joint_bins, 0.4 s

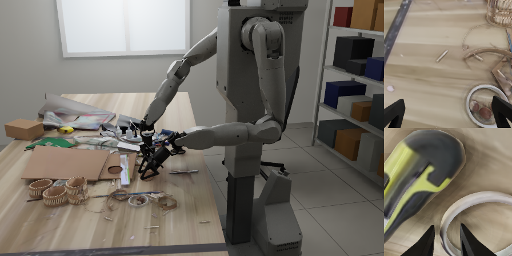R joints -46 -37 91 71 72 43 36, 510 -185 13, 0 0 -100, -22 98 0, 26. L joints -6 9 0 -95 -1 39 0, 593 305 175, 77 11 -63, 0 -98 -18, 89. Torso joints -126. Base. Camera 714 1691 890, -23 -91 -34, -97 24 0

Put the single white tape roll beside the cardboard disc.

128 128 126 126 127 126 128 0 128 128 128 128 128 128 128 252 128 128 128 128
